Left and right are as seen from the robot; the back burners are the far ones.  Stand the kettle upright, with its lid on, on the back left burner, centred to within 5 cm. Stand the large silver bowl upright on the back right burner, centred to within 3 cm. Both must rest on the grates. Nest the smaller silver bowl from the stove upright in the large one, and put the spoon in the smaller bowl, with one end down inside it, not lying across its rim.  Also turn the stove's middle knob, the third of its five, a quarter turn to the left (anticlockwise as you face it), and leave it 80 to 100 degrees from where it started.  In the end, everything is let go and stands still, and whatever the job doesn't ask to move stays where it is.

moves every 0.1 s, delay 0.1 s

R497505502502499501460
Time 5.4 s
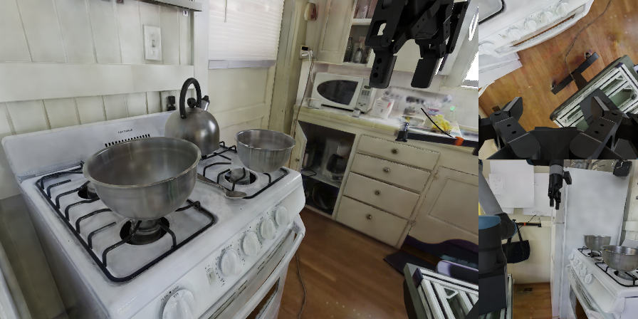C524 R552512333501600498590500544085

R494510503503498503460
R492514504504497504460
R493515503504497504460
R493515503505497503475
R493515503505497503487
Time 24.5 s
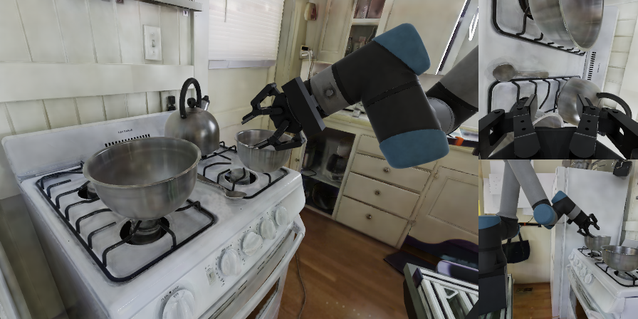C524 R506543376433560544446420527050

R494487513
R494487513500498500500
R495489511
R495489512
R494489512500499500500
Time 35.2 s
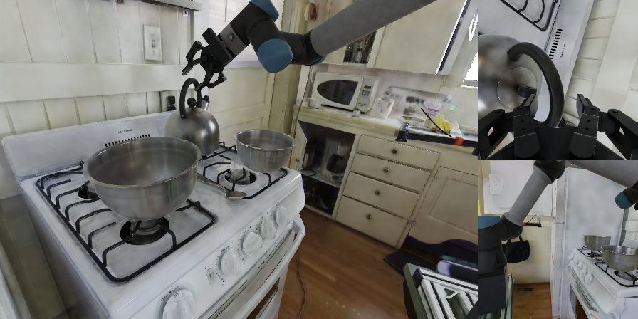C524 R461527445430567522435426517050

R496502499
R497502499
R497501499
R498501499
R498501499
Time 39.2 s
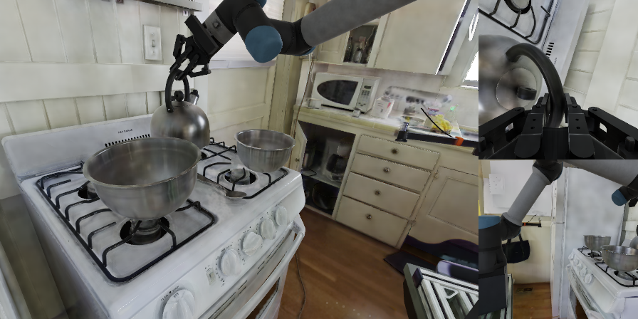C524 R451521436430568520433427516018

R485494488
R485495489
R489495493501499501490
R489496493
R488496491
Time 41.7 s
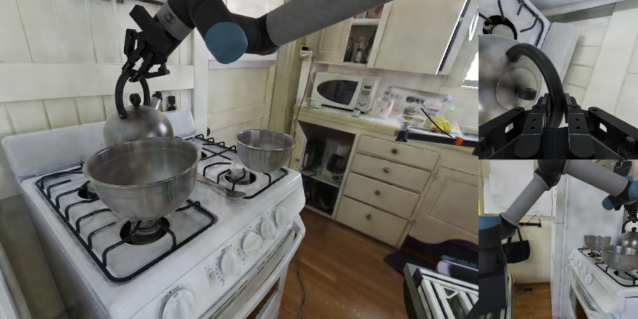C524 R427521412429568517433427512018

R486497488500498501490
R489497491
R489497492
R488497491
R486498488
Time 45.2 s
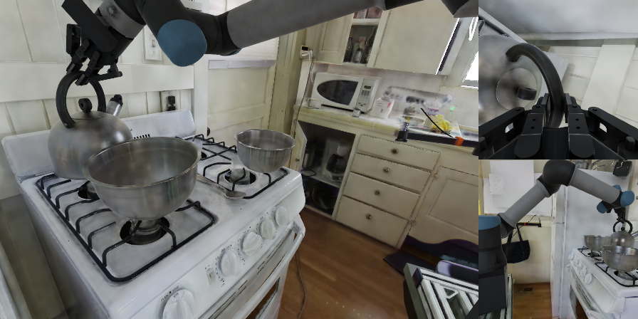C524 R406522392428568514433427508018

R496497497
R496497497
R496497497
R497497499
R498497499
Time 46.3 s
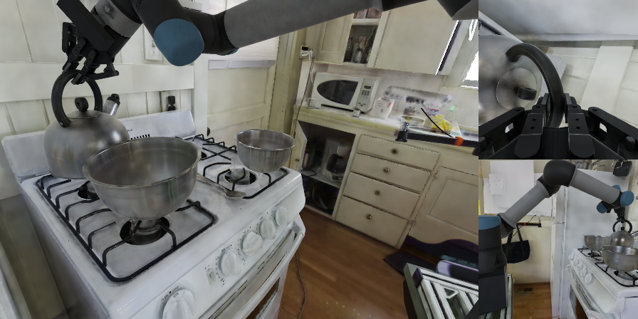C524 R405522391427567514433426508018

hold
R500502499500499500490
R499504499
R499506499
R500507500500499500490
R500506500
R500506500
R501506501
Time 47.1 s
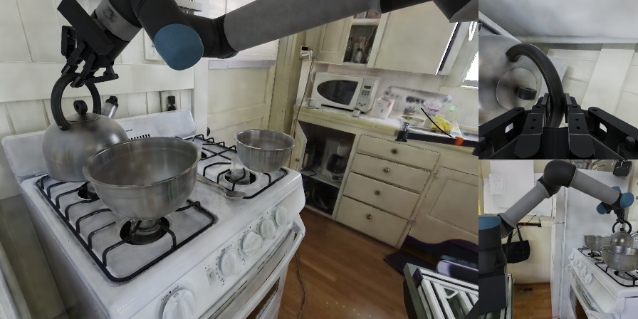C524 R405524390427567513433426507018

R501505501
R501505501
R500505501
R501505501
R501505501
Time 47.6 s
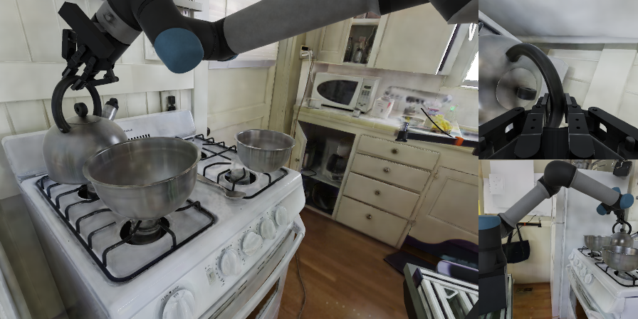C524 R405525390427567513433426507018

R501505501
R500504501
R501504501
R501504501500499500490
R501504501
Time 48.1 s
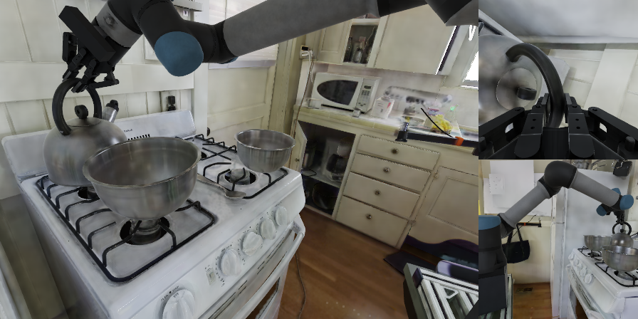C524 R405526390427567513433426507018

R500504501
R501505502
R501505502
R501503502
R501503502
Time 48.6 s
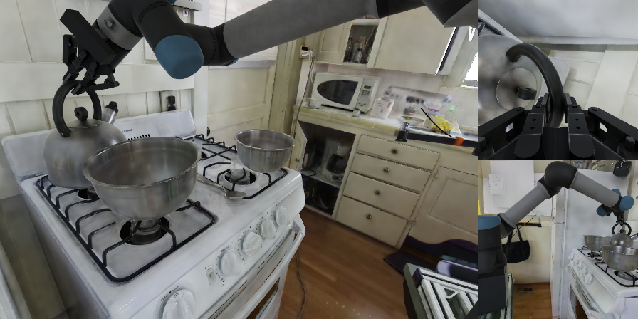C524 R404527390427567512433426506018

R501502502
R501502501
hold
hold
R500500501500500499532
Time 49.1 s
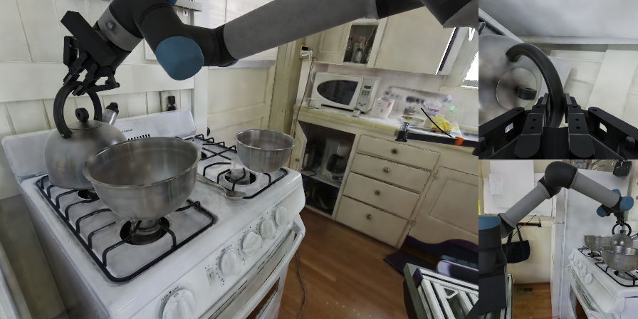C524 R405528390427567512433426506018

R500500501500500499532
R500500501500500500532
R500501500500500500522
R501501500500500500510
hold
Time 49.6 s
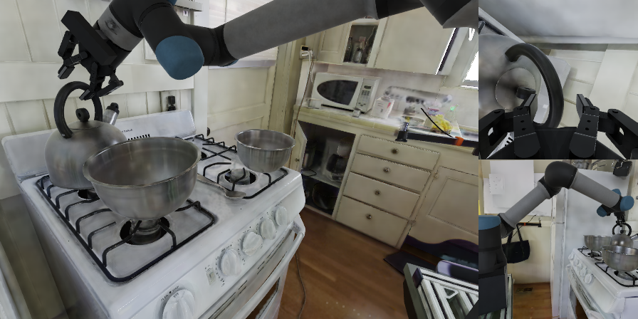C524 R405528391427567512433426506050

hold
hold
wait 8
R504495499
R508491498
R512488498
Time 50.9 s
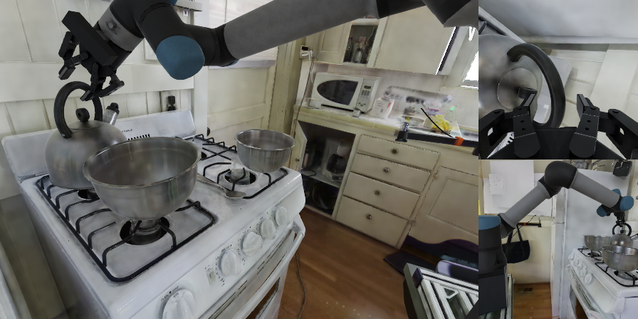C524 R405527390427567512433426506050

R512488498
R510490499
R510490499
R511489499
R513488498
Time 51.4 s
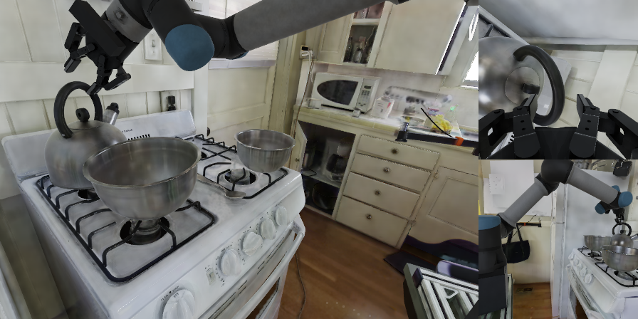C524 R410523389427567512433426506050

R513488498
R513488498
R513487498500501500500
R509491499
R510496497499501498500
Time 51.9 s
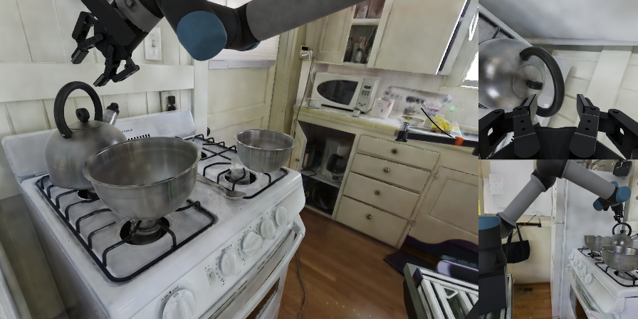C524 R416518388427568512433426507050

R511500495499502498500
R515500492499502497500
R515500492500503497500
R515499491500502497500
R514500491499502497500
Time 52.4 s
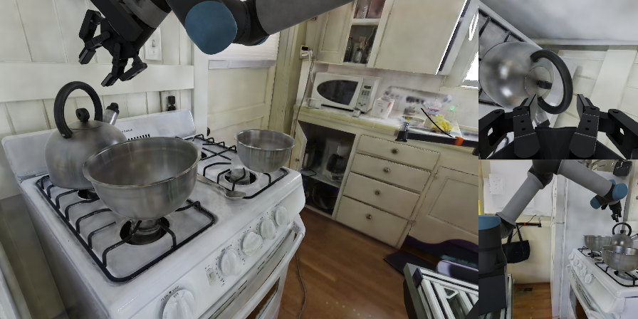C524 R421519386430570514430429510050

R512500492
R511502492499502497500
R511503491499503497500
R512505490499503496500
R512505489499503497500
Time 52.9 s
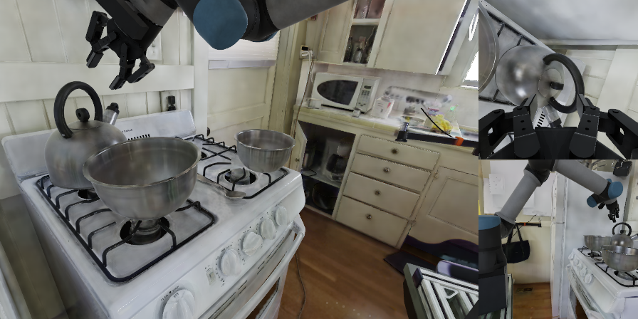C524 R427520382434574515427433513050

R512505489499503497500
R512505489499503497500
R512505489499502496500
R509504491500502497500
R509503491500502497500
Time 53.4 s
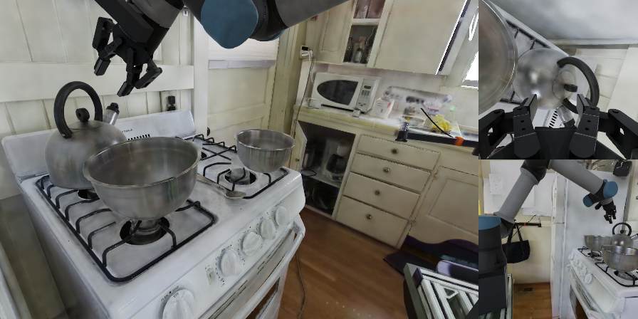C524 R433522378439578516424437517050

R510504490499502497500
R512505489499502497500
R512506489499503497500
R512506489499503497500
R512505489499503496500
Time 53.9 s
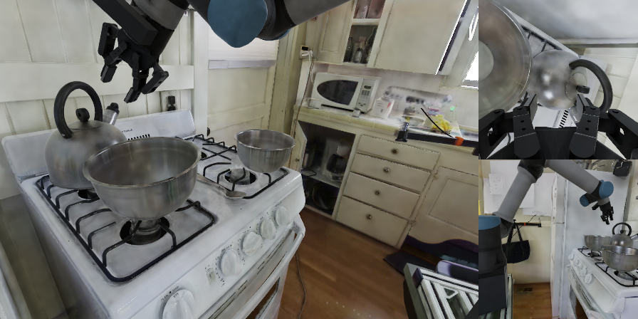C524 R438525374443580517422441521050

R512505489499502496500
R509503491499502497500
R509504491499502498500
R510504491499503497500
R513506489499503496500
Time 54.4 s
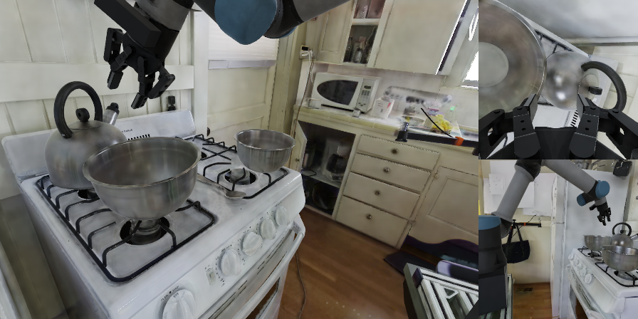C524 R443527370448584518420445525050

R512505489499503496500
R512506489499502497500
R512505489499502497500
R513506489499502497500
R509504491499502497500
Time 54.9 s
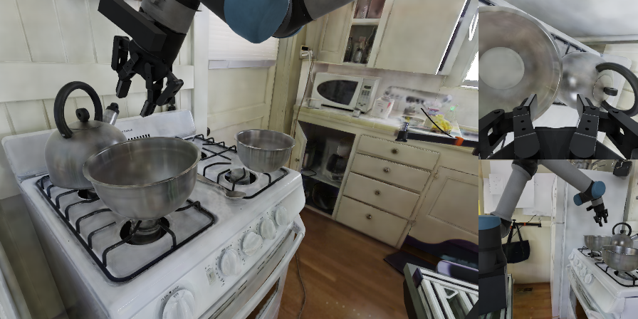C524 R448530366453587518418450529050

R509504491499502497500
R510504491499502497500
R512505489500503497500
R512506489499503496500
R512506489499503496500
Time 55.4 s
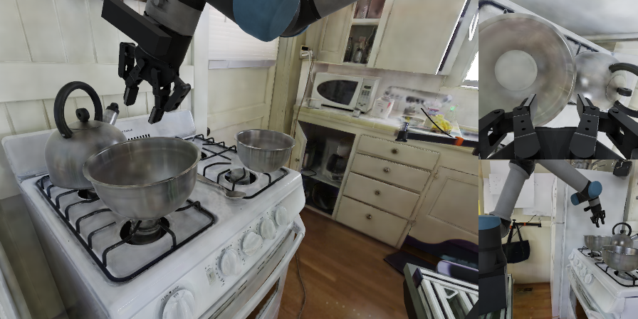C524 R453532362458589519417454532050

R513505489499503496500
R512505489499503497500
R509504491499502497500
R509505492499502497500
R511505491500502497500
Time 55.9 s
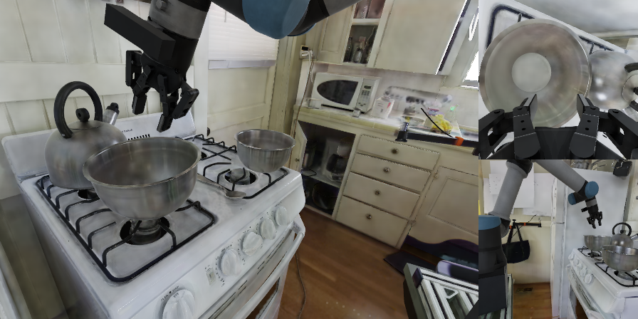C524 R458535358464591519416460537050

R513505489499502497500
R512505489499502497500
R512505489499503496500
R512506489499503496500
R513506489499503496500
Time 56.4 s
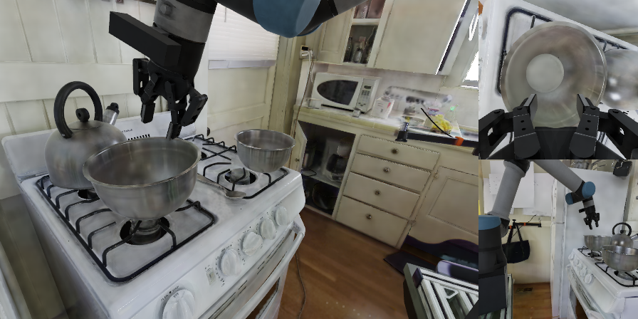C524 R464537354470593519416464540050

R510505491499502498500
R510504491500502497500
R509504491499502497500
R510505490499502497500
R510505491499502498500
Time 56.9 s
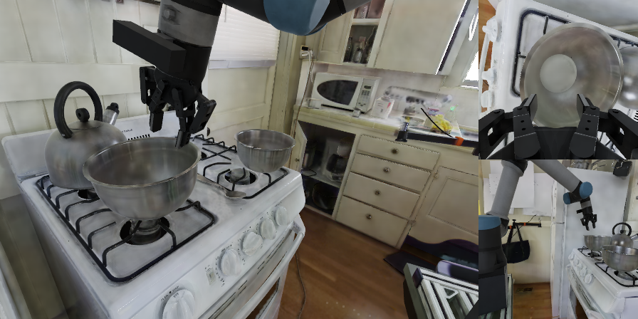C524 R468540351475595518416469544050

R509504492500502498500
R508503493500502497500
R507503493
R507503494499501498500
R506502494
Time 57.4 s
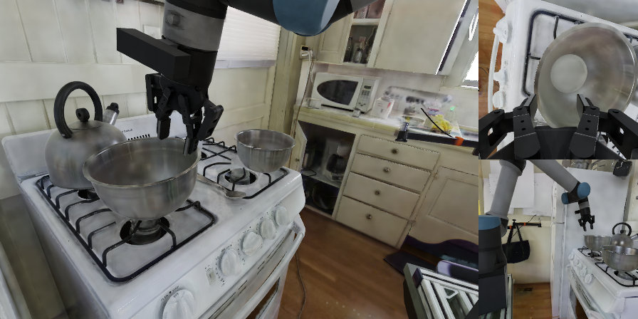C524 R472542348479596518416473546050

R505502495499501498500
R504502496
R503501497
R503501497500501499500
R503501496
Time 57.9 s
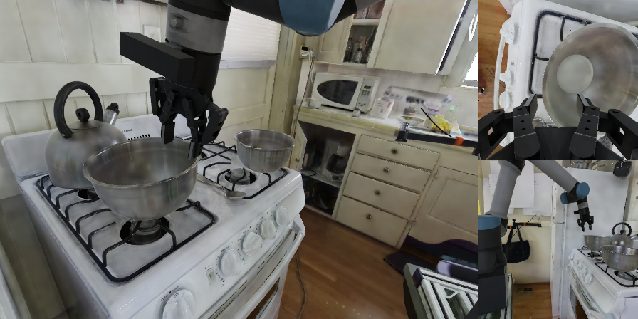C524 R474543346481597517416475547050

R503502496
R502501497
R502501497500501499500
R502500497
R502500497
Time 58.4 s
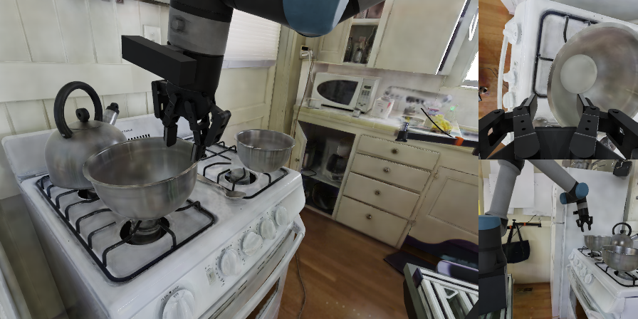C524 R476543345483597517416476549050

R502500498
R502501498
R502501498500501499500
R501501498
R501500497
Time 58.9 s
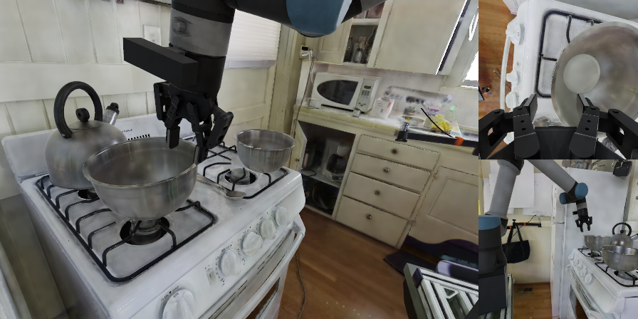C524 R477544344484597517416477549050

R501501497
R502501497
R502501498
R501501498500501499500
hold
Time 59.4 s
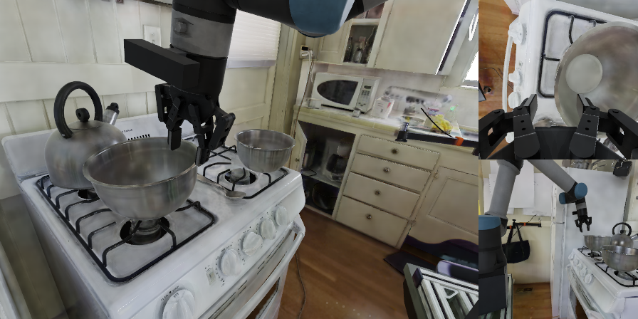C524 R478544343484597517416478550050

hold
hold
hold
R499506501
R498512502499500498500
R497516503
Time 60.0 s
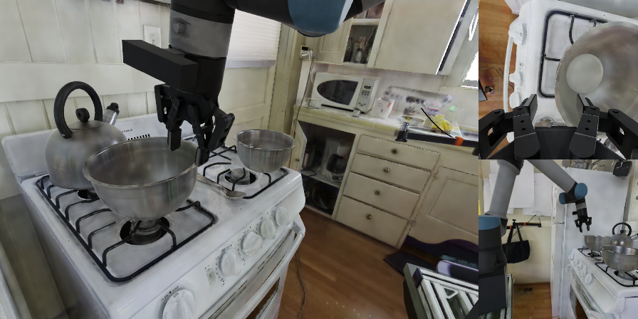C524 R478545343485597517416478550050

R497515503
R498513503500500499500
R499512503
R499512503
R499511503
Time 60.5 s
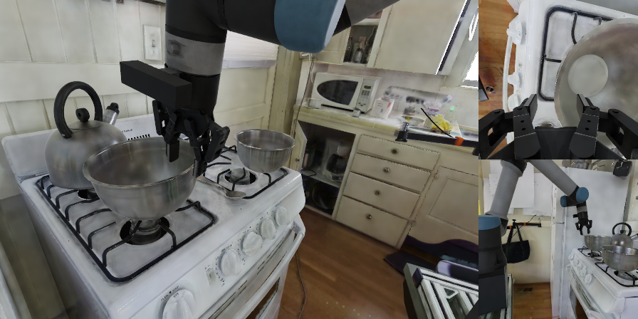C524 R477550344487598517416480550050

R499511503
R500510503
R500508502
R501507502
R500507502
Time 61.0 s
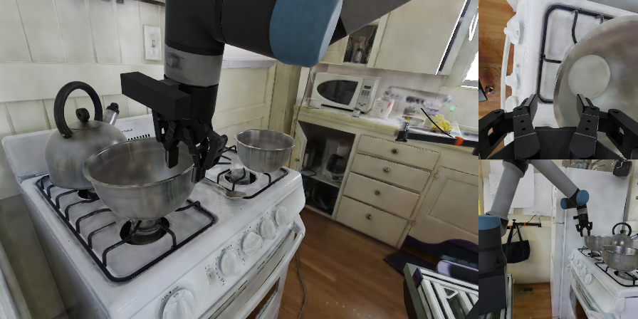C524 R476553345487598517416480550050

R500508502
R500508502
R500507502
R500507502
R500506502
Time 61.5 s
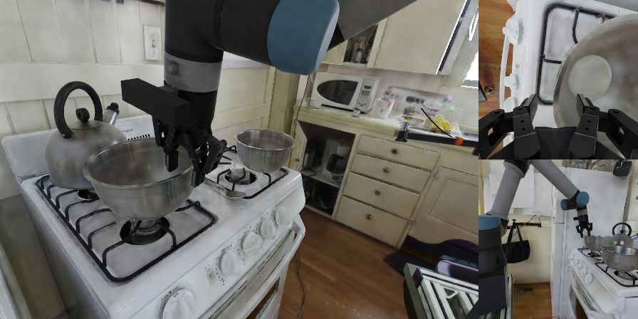C524 R476555345487598517416480550050

R501506502
R501505502
R501506502
R500506502
R500506502
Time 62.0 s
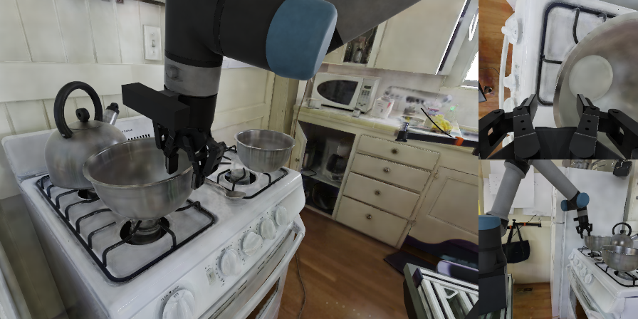C524 R476557345487598517416480550050

R500505502
R500505502
R501505502
R501506502
R501506502
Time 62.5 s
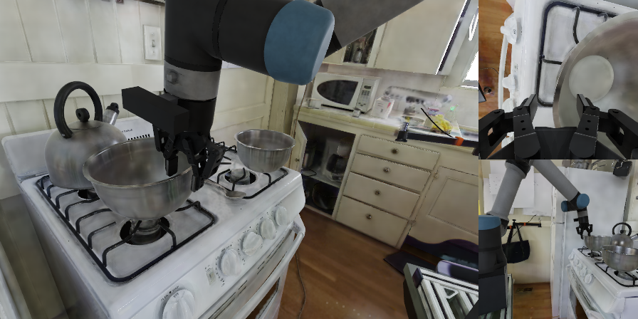C524 R476558345487598517416480550050

R500505502
R500504501
R501503501
R500503501
R500502501
R500502501
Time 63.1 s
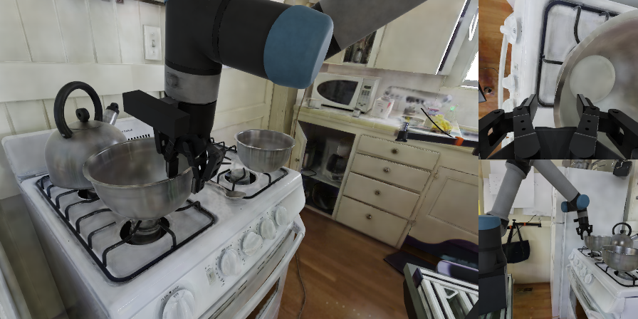C524 R476559346487598517416480550050

hold
hold
R500500501499500499460
R500500501499500499460
R500500501500500499460
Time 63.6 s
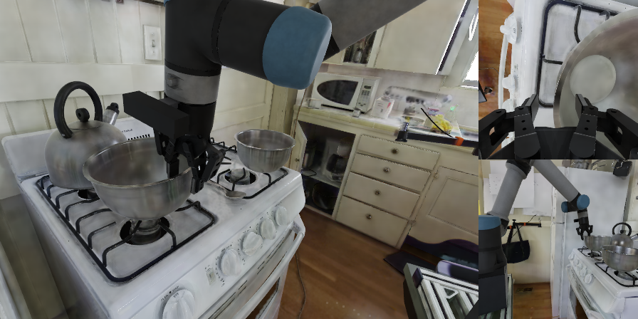C524 R476559346488598516416481550040

R500501500500500500467
R500500500500500500482
R500500499500500500493
R500500500500500500494
R500500500500500500494
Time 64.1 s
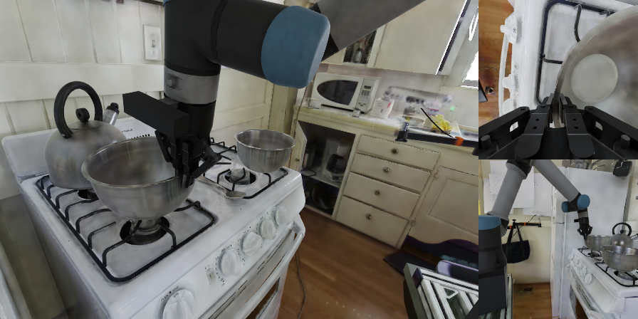C524 R476560346488598516416481551007

hold
hold
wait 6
R500494500
R500488501
R500482502
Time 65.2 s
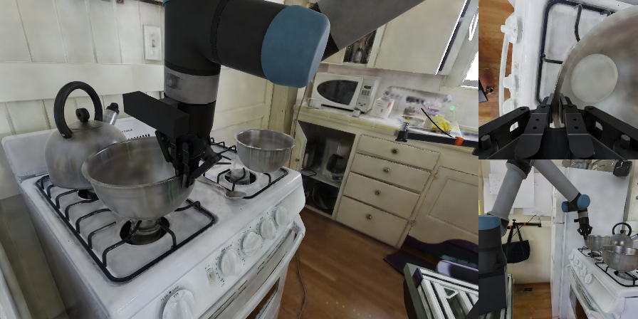C524 R476559346488598516416482551007

R500481503
R500483508
R501486513
R501487516500501501494
R501487516
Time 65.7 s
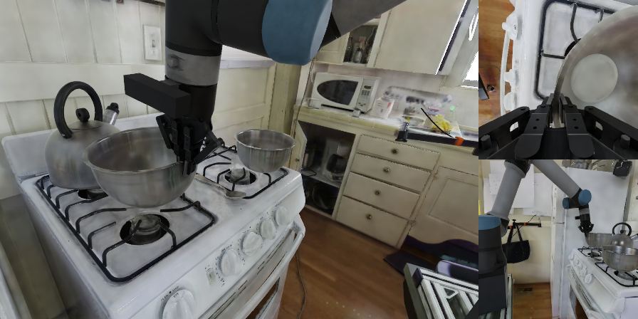C524 R476554349489598516416482551006

R501487516500502501494
R501488515
R501490515
R501493516500501502494
R502494518
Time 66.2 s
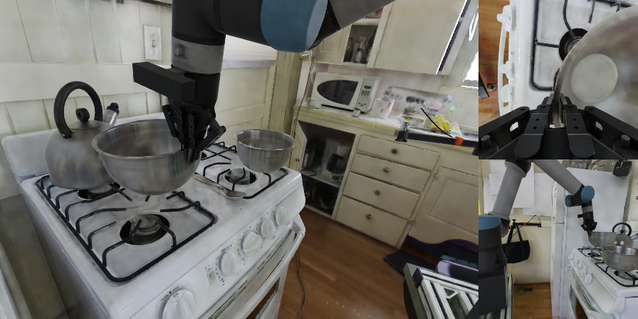C524 R477551355489598516417482552006

R502495518500502501494
R502495518
R501497518500502501494
R502498518
R501498515
